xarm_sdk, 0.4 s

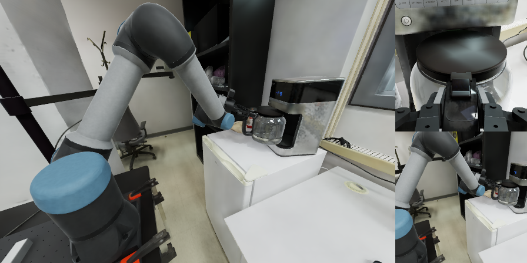R 674 179 202, 75 -55 -37, -59 -81 0, 28. Camera 162 -291 416, 35 84 -42, 91 -41 -7
arm.set_servo_cartesian([673.8, 179.4, 201.9, -179.3, -68.3, -36.9])
arm.set_gripper_position(276)

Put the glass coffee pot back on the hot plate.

arm.set_servo_cartesian([700.5, 167.0, 195.7, -180.2, -67.9, -36.1])
arm.set_gripper_position(3)
